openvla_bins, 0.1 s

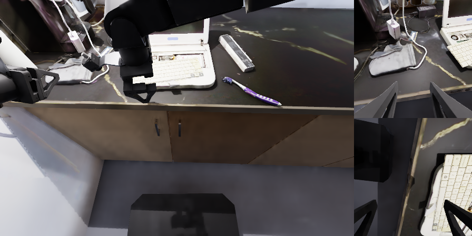R -87 -89 412, 1 46 89, -17 -88 45, 99. L -327 -104 391, 15 -45 88, 99 14 -10, 47. Base. Camera 407, -1 -50 -86

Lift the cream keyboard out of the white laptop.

128 128 128 128 128 128 252 128 128 128 128 128 128 122 132 127 128
